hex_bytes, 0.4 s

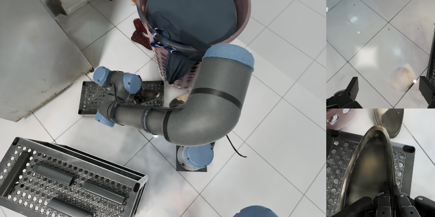R -109 873 329, 46 89 -1, 20 -11 -97, 6. L -239 511 -493, -48 88 0, 3 1 100, 88. Camera 999, 0 95 30, 100 0 0

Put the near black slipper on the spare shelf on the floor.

6C871E89E80B7EF808FFE800800800800800800000
